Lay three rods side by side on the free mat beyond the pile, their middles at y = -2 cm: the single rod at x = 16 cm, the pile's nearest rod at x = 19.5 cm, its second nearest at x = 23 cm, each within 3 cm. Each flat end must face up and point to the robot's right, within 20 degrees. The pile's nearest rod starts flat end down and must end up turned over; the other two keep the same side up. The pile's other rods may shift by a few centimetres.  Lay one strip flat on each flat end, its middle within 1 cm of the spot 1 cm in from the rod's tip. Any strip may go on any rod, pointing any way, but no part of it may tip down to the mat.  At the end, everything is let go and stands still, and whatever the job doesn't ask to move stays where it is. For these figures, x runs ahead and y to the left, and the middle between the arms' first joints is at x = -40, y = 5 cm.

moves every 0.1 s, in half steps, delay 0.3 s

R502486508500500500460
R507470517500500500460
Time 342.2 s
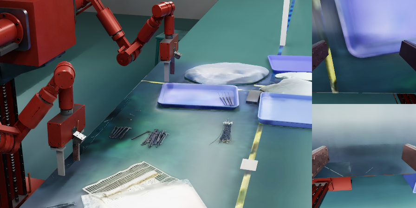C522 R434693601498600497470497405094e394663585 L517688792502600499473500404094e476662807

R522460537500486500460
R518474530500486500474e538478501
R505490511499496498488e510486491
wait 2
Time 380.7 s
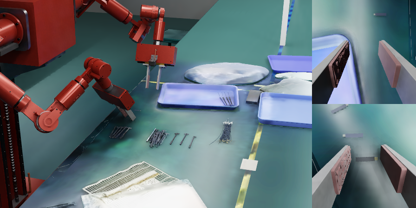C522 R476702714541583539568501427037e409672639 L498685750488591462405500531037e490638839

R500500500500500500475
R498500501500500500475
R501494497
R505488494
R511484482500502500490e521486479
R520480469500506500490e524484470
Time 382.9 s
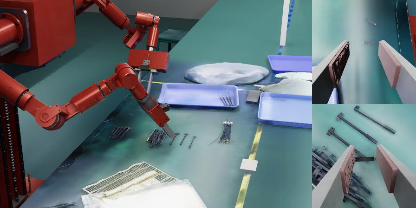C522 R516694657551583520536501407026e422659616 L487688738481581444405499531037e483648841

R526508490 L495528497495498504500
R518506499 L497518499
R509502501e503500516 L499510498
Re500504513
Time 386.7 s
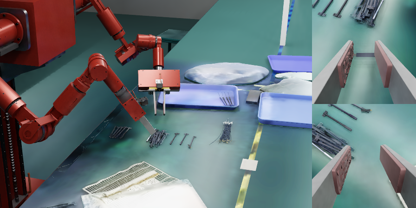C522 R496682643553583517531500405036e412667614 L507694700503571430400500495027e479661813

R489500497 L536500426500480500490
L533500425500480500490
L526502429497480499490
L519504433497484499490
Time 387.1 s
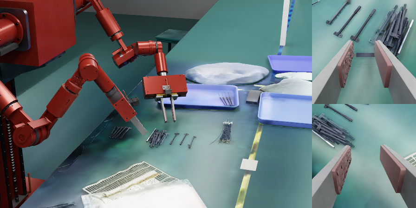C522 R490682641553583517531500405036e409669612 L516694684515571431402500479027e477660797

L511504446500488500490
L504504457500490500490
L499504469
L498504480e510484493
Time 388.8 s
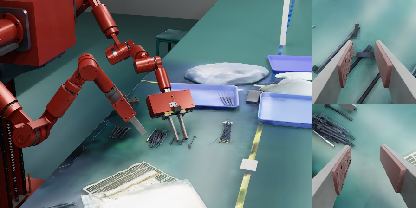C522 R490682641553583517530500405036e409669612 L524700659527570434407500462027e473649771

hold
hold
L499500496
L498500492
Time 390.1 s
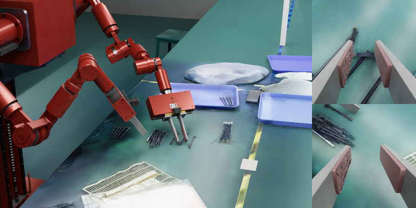C522 R490682641553583517530500405036e409669612 L524700657527570434407500462027e473646769

hold
hold
hold
hold
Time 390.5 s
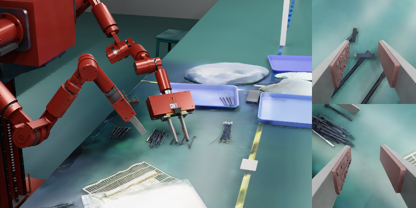C522 R490682641553583517530500405036e409669612 L525700657527570434407500462035e473646769

L497492503
L495482504
L488476516
L482472529
L470476547500508500500
L460478560500516500500
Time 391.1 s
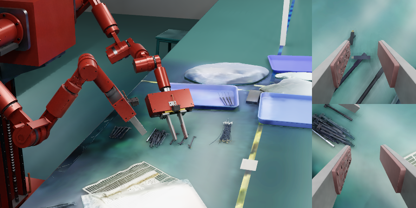C522 R490682641553583517530500405036e409669612 L523696657527569433407499463035e474647771

L452486575504532499500
L444488582506546498500
L443490587506548500500e525506576
L443492587504550501500e516506566
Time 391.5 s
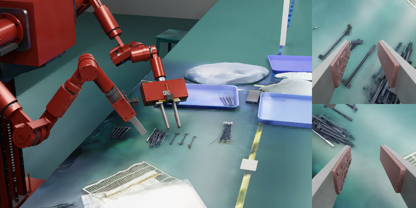C522 R490682641553583517530500405036e409669612 L515691668520569431404500472035e477653783

L441498587504550501500
L441500587506550500500
L439502588504550501500
L441506587504550499500e508496539
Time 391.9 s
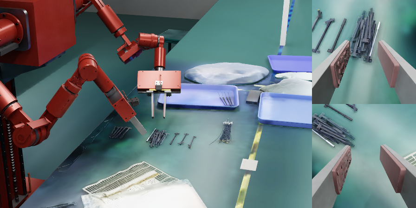C522 R490682641553583517530500405036e409669612 L502689686494572431401502511035e483653799

L444510582504548499500e502498527
L446512577504546501500
L455516566504538501500
L463518555504532501500
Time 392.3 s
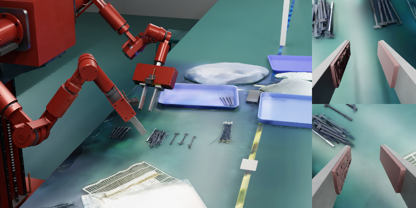C522 R490682641553583517530500405036e409669612 L489690705469575441412502548035e487651810

L471522542504524499500
L480524529502516499500
L489522518500508500500
L494518508e488518502
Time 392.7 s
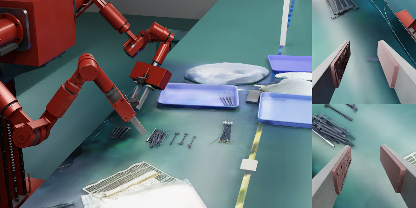C522 R490682641553583517530500405036e409669612 L480693719454576454429500571035e487650813

L497510503e491514497
hold
hold
hold
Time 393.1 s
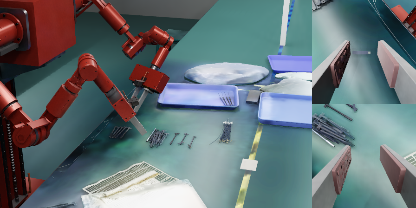C522 R490682641553583517530500405036e409669612 L477698723452577457433500574035e486652815

L498512492501500502505
L495526485500500500505
L495522489
L496514493
L499510496
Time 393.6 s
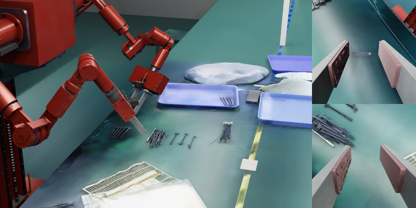C522 R490682641553583517530500405036e409669612 L477699722452576457433500575039e485653814

L500508500
L500504500
hold
hold
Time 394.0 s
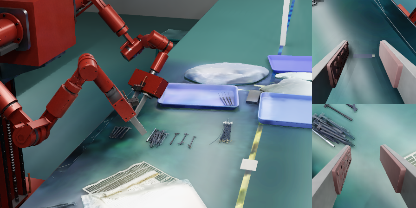C522 R490682641553583517530500405036e409669612 L476702720452576457433500575039e484654813

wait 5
L503502501
L503502503
hold
L500504500
L500504500500500500461
L500502500500500500461
L503502503502500499474
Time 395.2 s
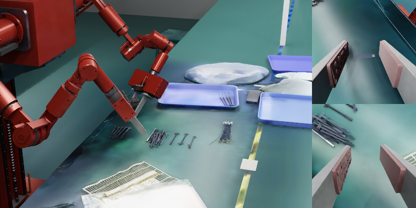C522 R490682641553583517530500405036e409669612 L476702720452576457433500575039e484654813

L503500501502500499474
L500500500500500500474
L503494497e496504495
L505486496
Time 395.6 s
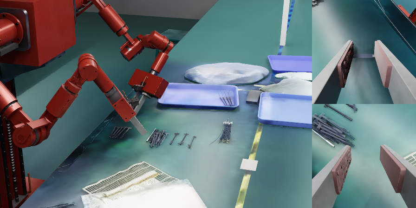C522 R490682641553583517530500405036e409669612 L477702720452576457433500575027e484654813

L515480487500490500490
L525478478500480500490
L530482474500480500490
L534486473500480500490
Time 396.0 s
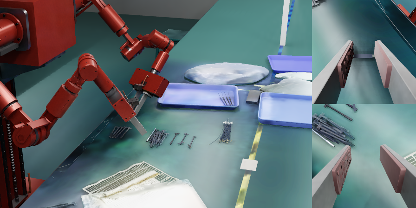C522 R490682641553583517530500405036e409669612 L478700720452577457432499574027e485654812

L534488473500478500490
L534490473500478500490
L533492471500478500490
L533492471500478500490
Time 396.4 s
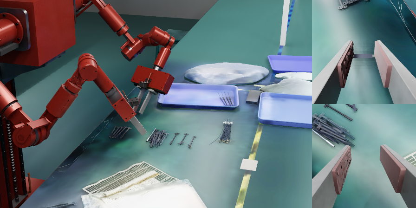C522 R490682641553583517530500405036e409669612 L483697715458577451423499564027e485653811

L532494469499478498490
L534494469499478498490
L532496469500478500490
L530496470500478500490
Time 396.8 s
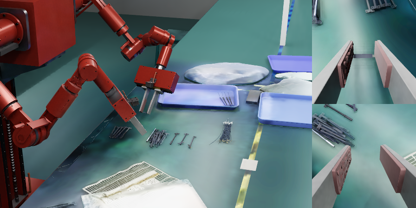C522 R490682641553583517530500405036e409669612 L491695709467577445413499550027e485653809

L530496468500480500490
L532496467500480500490e491506471
L530498468500478500490e489508470
L529498466500478500490
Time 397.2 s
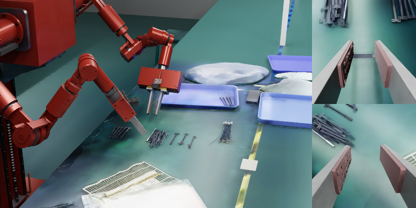C522 R490682641553583517530500405036e409669612 L499694701479577439405499532027e484653805

L529498466500478500490
L527500465500478500490
L526500463500480500490
L524500463500480500490
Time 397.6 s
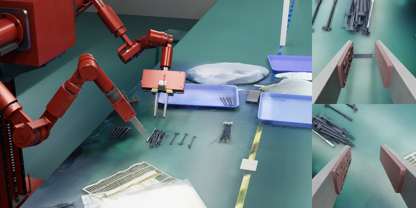C522 R490682641553583517530500405036e409669612 L506693694490577437401499515027e483654799

L522500462499478498490
L521500460499478498490
L519502461500478500490
L517504459500478500490
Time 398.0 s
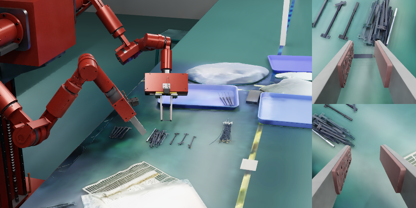C522 R490682641553583517530500405036e409669612 L512693686501577436400499498027e481654792

L510504457500480500490e494488468
L505506456500480500490e494486468
L500506458499480498490
L494506460499482498490
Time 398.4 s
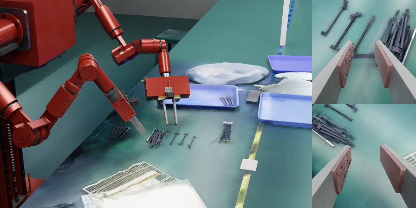C522 R490682641553583517530500405036e409669612 L516694678512577437402499481027e478653784

L491506471500492500490
L490504482
L495502491
hold
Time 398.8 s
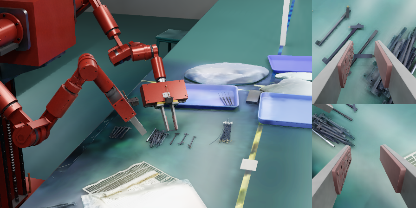C522 R490682641553583517530500405036e409669612 L516695669520577439405500468027e475652777

hold
hold
L501504491
L502508480
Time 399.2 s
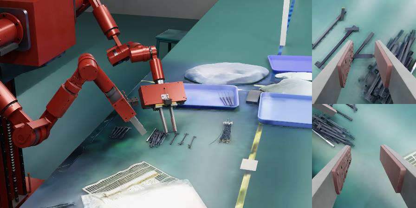C522 R490682641553583517530500405036e409669612 L515696667520577439405499468027e474651775

L504510472
L504512465
L503510468
L502510474
L502506480e507476487
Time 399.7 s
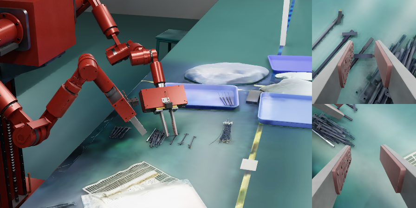C522 R490682641553583517530500405036e409669612 L516698663521577440405500468027e473649771

L502502487
L503500495
hold
hold
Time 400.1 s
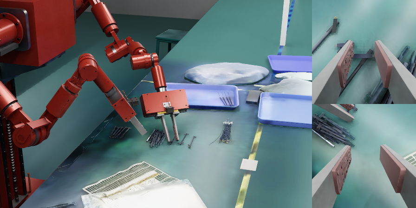C522 R490682641553583517530500405036e409669612 L517700658521577439405500468027e473644767

hold
L495500497
L491502499
L491502499
L491502499
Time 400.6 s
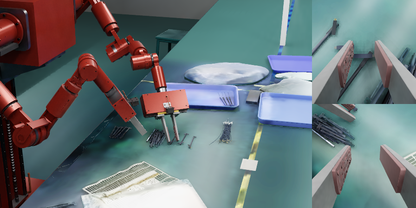C522 R490682641553583517530500405036e409669612 L517700657521577439405500468027e474643766

L495500497
hold
hold
hold
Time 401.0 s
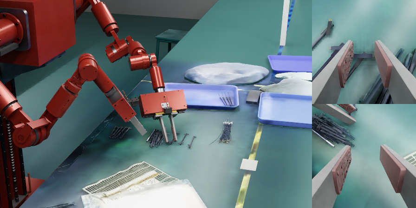C522 R490682641553583517530500405036e409669612 L515700657521576439405500468027e473643766

hold
L502500499
L503500497
L505500496
L505500496
L503500497
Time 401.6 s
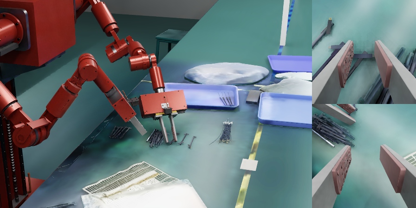C522 R490682641553583517530500405036e409669612 L515700657521577439405500468027e474643766

hold
hold
hold
hold
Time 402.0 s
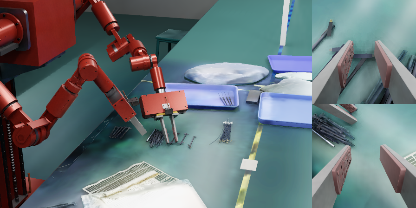C522 R490682641553583517530500405036e409669612 L516700656521577439405500468027e475641766

L497496509
L495492518
L499496509
L501504497e487508491
L502504493e483506486
L500504492
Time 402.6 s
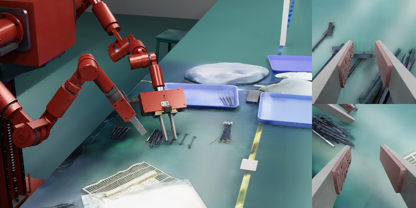C522 R490682641553583517530500405036e409669612 L514699657520576439405500468027e475642768

L499502496
hold
hold
hold
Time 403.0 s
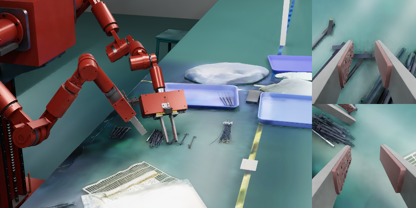C522 R490682641553583517530500405036e409669612 L515700657521577439405500468027e474643766

hold
L502500499500498500514
L500500500500498500511
L500500500500500500505
hold
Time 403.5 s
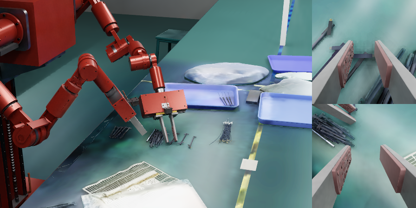C522 R490682641553583517530500405036e409669612 L515700657521577439405500468027e474643766

hold
hold
hold
L501496502
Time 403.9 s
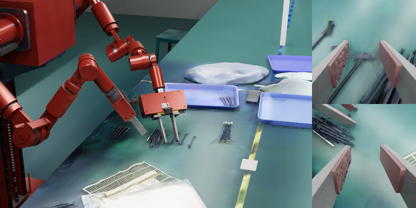C522 R490682641553583517530500405036e409669612 L515700657521577439406500467038e474642766

L501490502
L499482504
L499474509
L498472520
L494470529
L493468540
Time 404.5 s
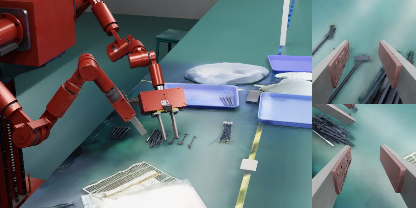C522 R490682641553583517530500405036e409669612 L515698656521576439405500467038e474642767

L492470549e505530538
L489474560e503536545
L487476567
L489482566
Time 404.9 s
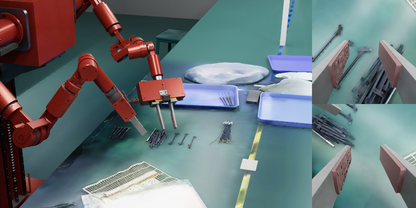C522 R490682641553583517530500405036e409669612 L513689664521576439405500468038e478645774

L489488560
L491494551
L492496542e488526523
L494500529e485524511
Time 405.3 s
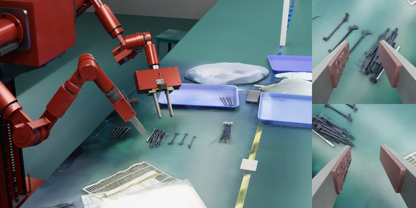C522 R490682641553583517530500405036e409669612 L510684677521576439405500467038e479652784

L495502518
L499500509
hold
hold
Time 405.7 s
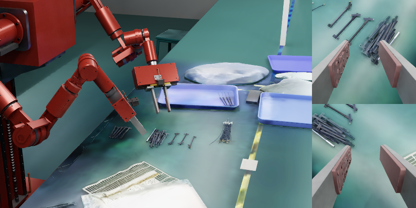C522 R490682641553583517530500405036e409669612 L508684685521577439405500467038e478656790

hold
hold
hold
hold
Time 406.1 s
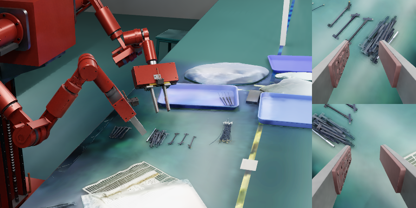C522 R490682641553583517530500405036e409669612 L508683686521576439405500468038e478656790

hold
hold
hold
hold
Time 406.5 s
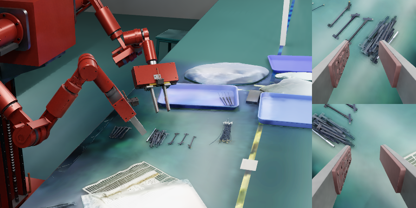C522 R490682641553583517530500405036e409669612 L508683686521576439405500468038e478656790

hold
hold
hold
hold
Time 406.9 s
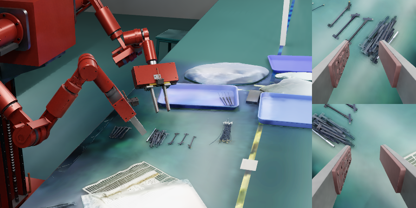C522 R490682641553583517530500405036e409669612 L508683686521576439405500468038e478656790

hold
hold
hold
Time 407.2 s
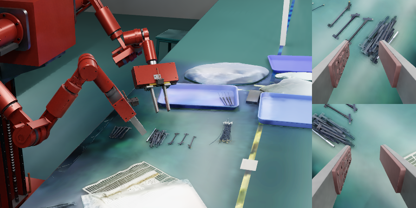C522 R490682641553583517530500405036e409669612 L508683686521576439405500468038e478656790

hold
hold
hold
hold
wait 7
done
